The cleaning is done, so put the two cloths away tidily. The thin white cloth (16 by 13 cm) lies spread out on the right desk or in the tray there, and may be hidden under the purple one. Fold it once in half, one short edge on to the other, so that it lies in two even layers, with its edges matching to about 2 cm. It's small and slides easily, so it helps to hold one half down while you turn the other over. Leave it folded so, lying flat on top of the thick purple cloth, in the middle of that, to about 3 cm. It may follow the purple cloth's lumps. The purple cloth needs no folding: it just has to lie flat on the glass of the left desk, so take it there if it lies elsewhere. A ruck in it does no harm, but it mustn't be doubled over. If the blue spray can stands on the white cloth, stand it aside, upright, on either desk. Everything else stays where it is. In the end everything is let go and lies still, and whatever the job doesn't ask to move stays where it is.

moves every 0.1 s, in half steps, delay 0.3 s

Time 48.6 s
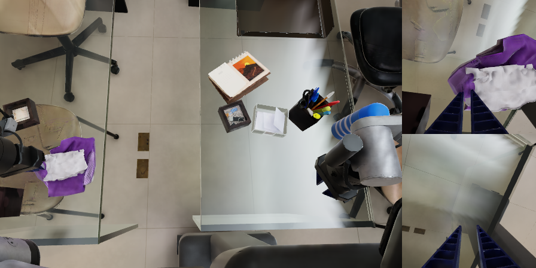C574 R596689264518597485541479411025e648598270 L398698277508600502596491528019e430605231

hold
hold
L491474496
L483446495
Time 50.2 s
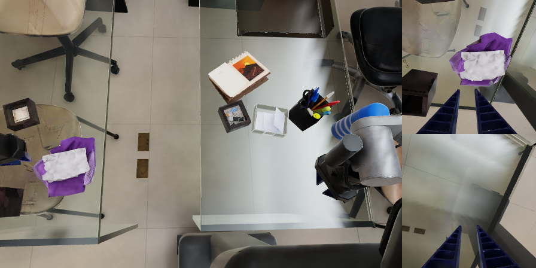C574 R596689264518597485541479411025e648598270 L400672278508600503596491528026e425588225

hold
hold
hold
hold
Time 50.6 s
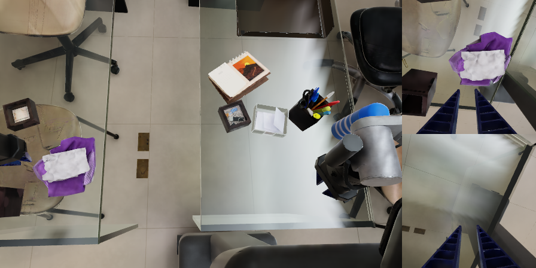C574 R596689264518597485541479411025e648598270 L400672278508600503595491528026e425588225

hold
hold
hold
hold
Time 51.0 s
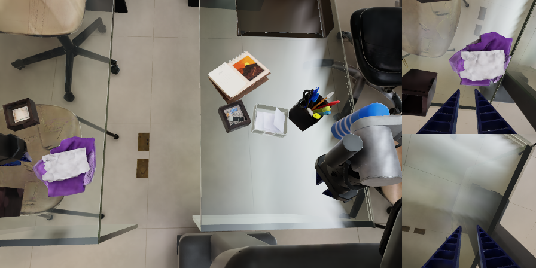C574 R596689264518597485541479411025e648598270 L400672278508600503596491528026e425588225

done
